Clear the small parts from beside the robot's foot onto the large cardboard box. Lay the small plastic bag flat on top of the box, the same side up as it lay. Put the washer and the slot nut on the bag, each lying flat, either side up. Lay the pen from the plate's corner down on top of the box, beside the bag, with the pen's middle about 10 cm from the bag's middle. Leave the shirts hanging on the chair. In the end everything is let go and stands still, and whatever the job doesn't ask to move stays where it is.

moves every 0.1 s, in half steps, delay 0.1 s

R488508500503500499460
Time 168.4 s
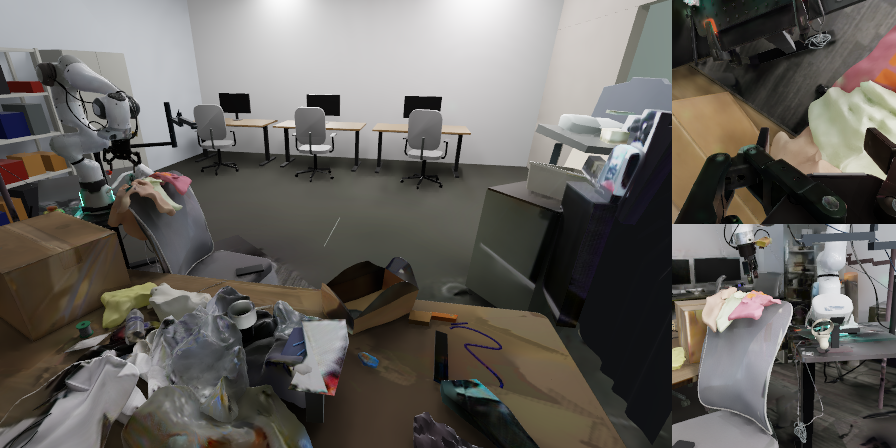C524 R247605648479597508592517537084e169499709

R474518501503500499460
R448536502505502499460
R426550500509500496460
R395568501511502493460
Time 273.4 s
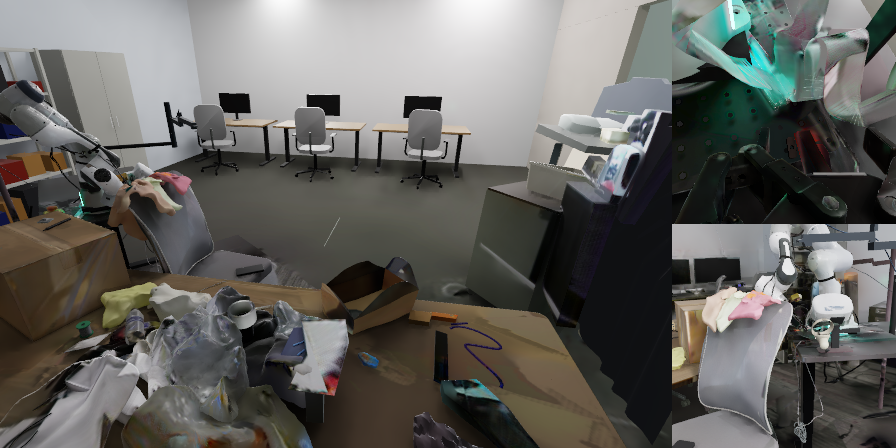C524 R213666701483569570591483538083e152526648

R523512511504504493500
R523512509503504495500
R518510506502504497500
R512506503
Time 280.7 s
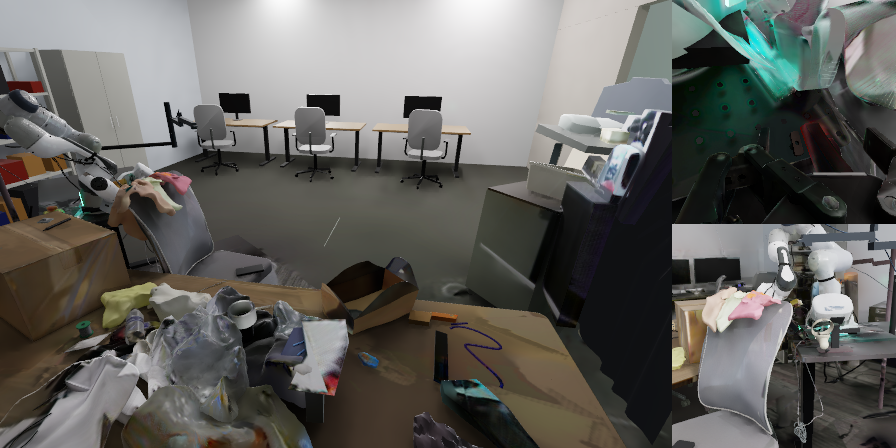C524 R213673701488567573592480534083e148534641

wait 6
R500496500
R500490500
R498484499
R497478498499498502500
R495472497
R490470497496498502500
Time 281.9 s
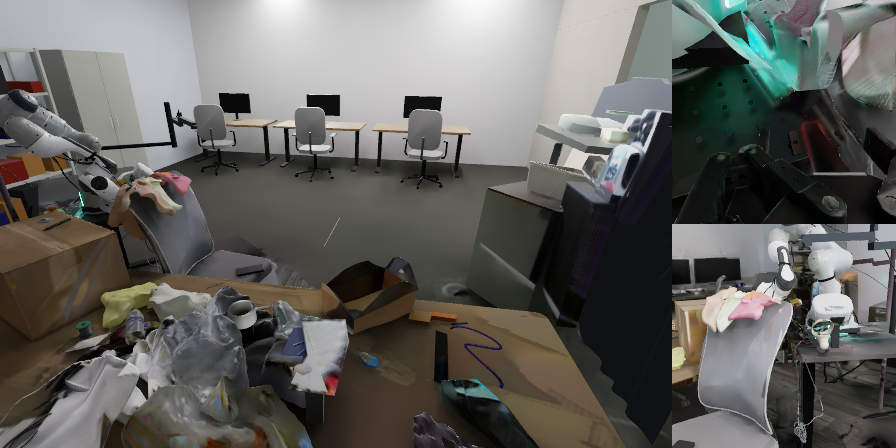C524 R213672701488567573592479534083e148534642

R484470495495498504460
R480470495494498506460
R475472495493498508460
R474474497492496509460
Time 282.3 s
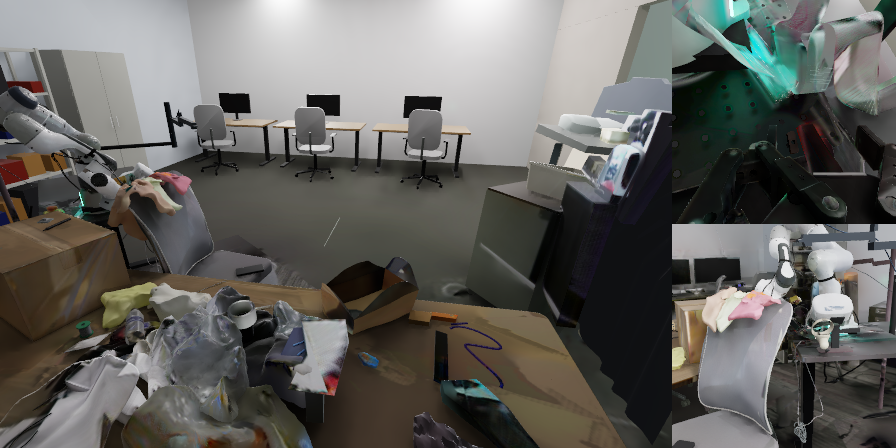C524 R213668700486568572591480536067e147531644

R473480495492496509461e495464532
R473484495492496509470e497468529
R473490495492496509478
R472494493490496508487
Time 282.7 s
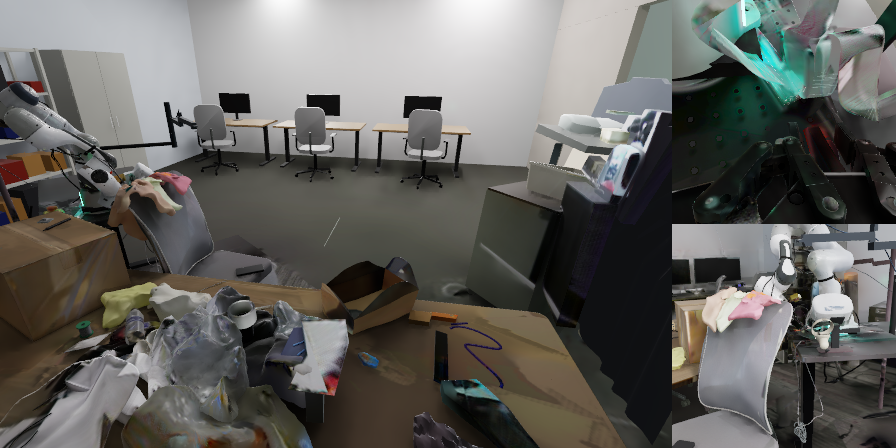C524 R211666699482570569591484539027e146527648

R472498493490494508500
R472502493489494510500
R474502494490494508500
R477502496490494508500e506488510
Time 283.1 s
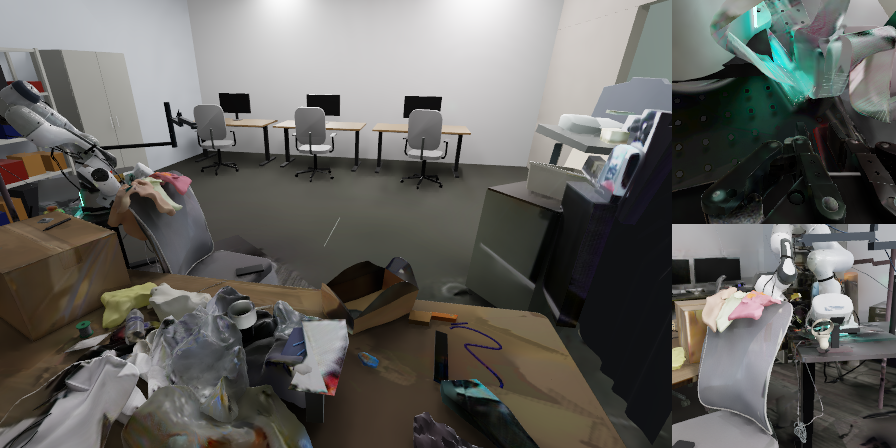C524 R208666698479571567590487541022e147526649

R480502498493496508500
R486500501494498506500
R490498501497498505500
R492498502
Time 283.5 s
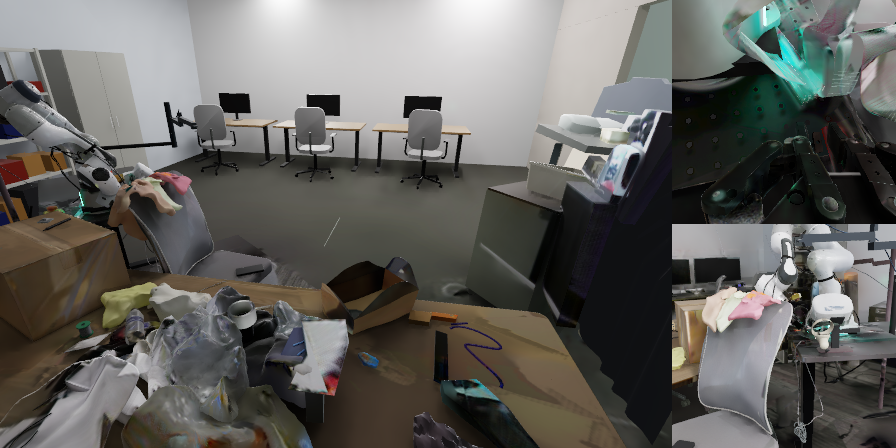C524 R207667697477572565590489543022e147525649

R492498502
R492498502
R495498501
R496498502
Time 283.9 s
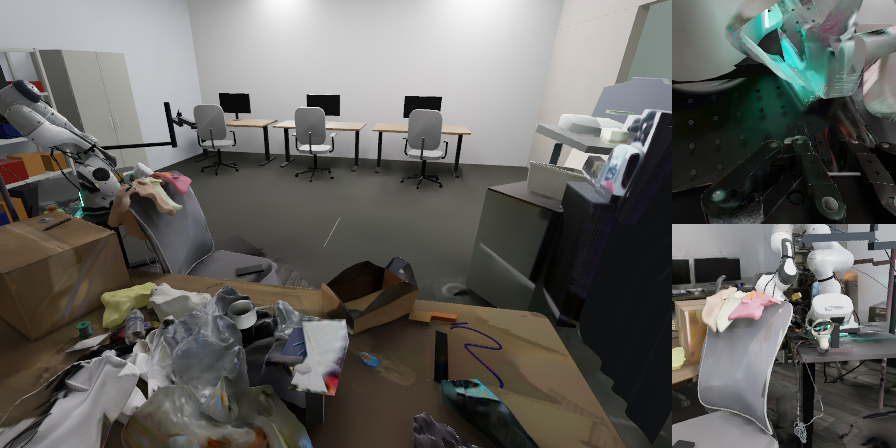C524 R206667697476572565590490543022e147525649

hold
hold
hold
hold
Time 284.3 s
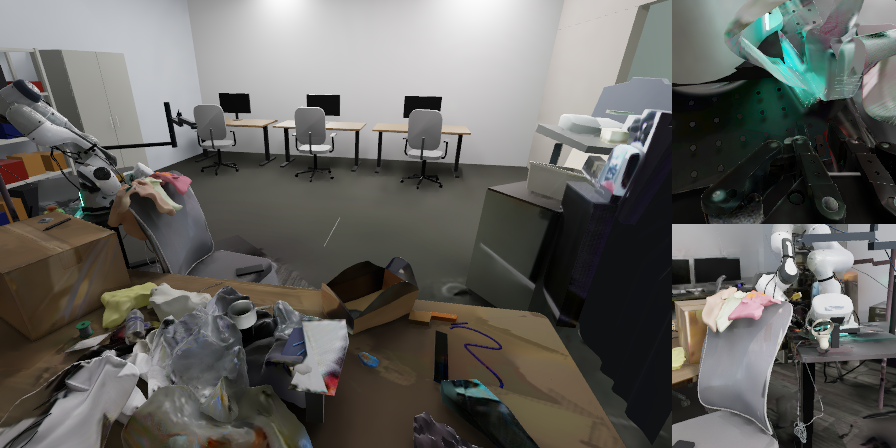C524 R206666697475572565589491544022e148525650

hold
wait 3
R498508499
R497516498
R496520500498500499500
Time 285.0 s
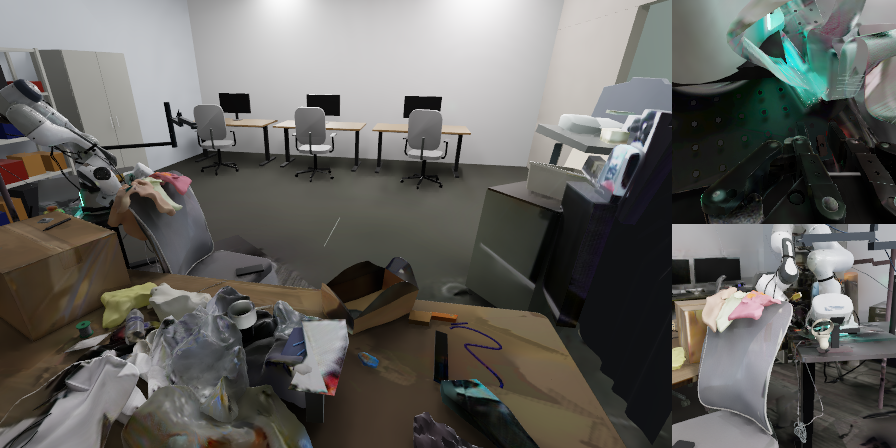C524 R205667697475573564589492544022e148525650

R497524501
R503524502
R508524502
R512524503
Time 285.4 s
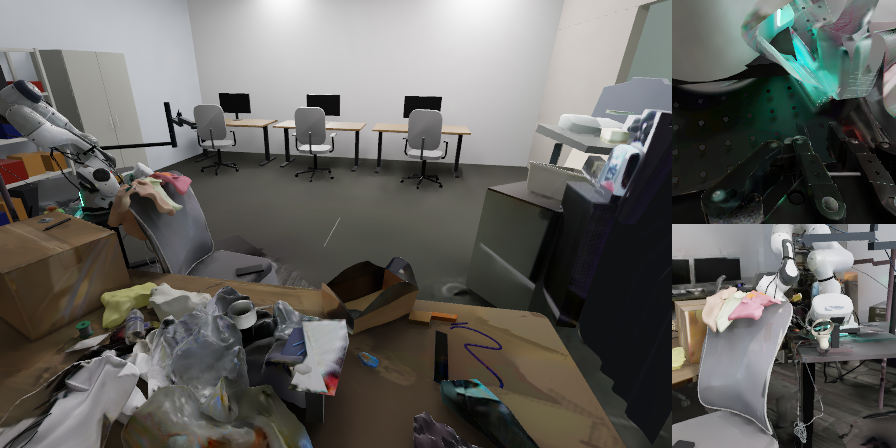C524 R203669697474573563589493545022e148525649

R513524501e502526476
R515522502e501528475
R518518501500504496500
R522514501502506497500
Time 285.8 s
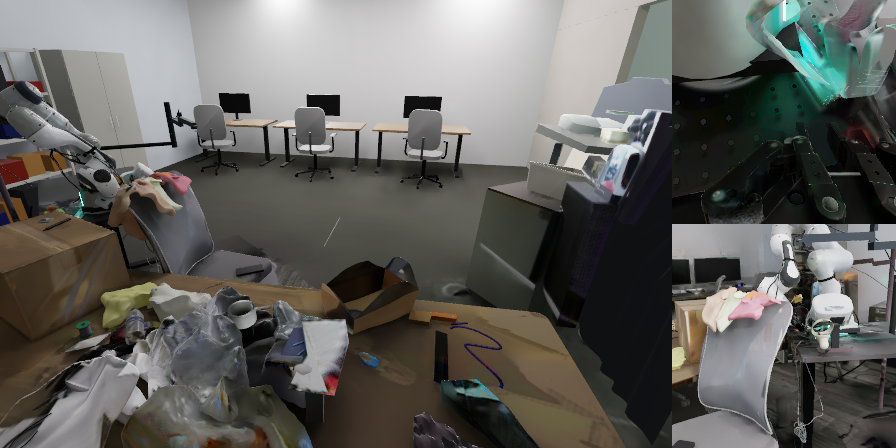C524 R202671697473573562589494546022e149526648

R522512501502506497500
R521512500502504497500
R521510500
R518508501
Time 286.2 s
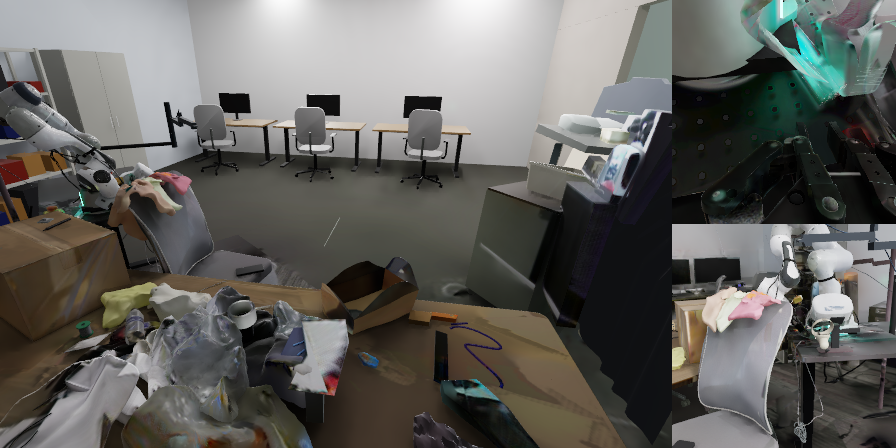C524 R203671697474573563589493545022e149527647

R513506501
R507504500
hold
hold
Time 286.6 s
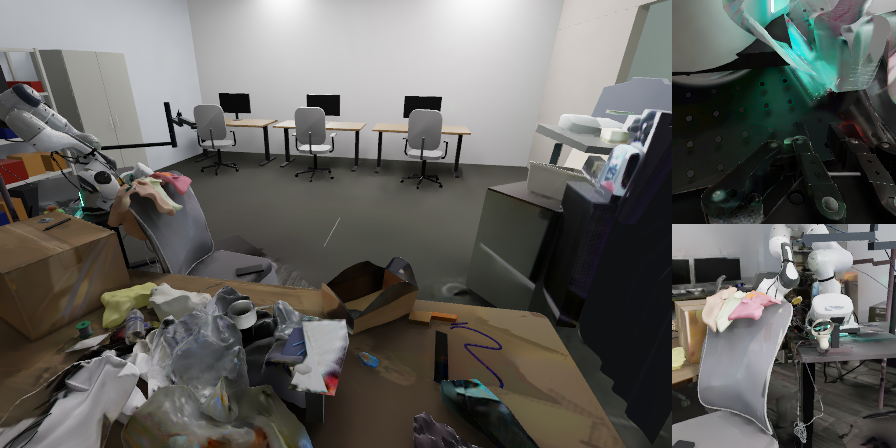C524 R205672697475573564589492544022e149529646

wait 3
R499502497
R499502497
R499502497
R499502497
R499502497
R499502497
R499502497
R499502497
R498514496
R494516494
R491514492
R487508490
R482502487
R475496483
R470490480
R463486476e461478531
R458488473e460478532
R454492475
